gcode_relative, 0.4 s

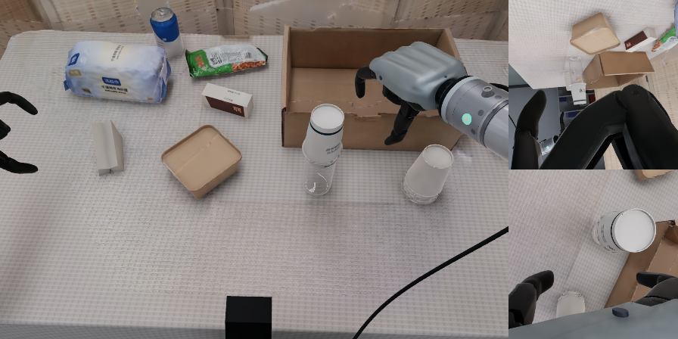R 402 -159 250, -1 32 -95, 90 41 13, 79, tips -3 88 132, -11 151 143, -18 80 87, -32 84 75, -49 86 65. L 355 362 232, 31 -77 -55, 95 28 14, 93, tips 25 72 138, 40 153 144, 31 82 79, 47 86 69, 60 82 58. Camera -11 -21 729, 55 6 -84, 6 -100 -4

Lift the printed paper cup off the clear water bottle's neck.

T1 G91 G1 X16.9 Y36.8 Z0.4 A-4.1 B2.3 C2.7 S77.7
T2 G91 G1 X-0.4 Y-1.7 Z0.0 A-5.4 B3.5 C1.4 S91.9
